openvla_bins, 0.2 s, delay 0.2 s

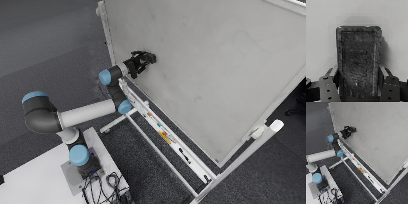R -39 -265 1078, 78 -48 41, 19 80 57, 46. Camera 1300, 0 -61 -79

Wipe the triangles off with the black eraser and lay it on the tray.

124 120 129 128 128 128 17
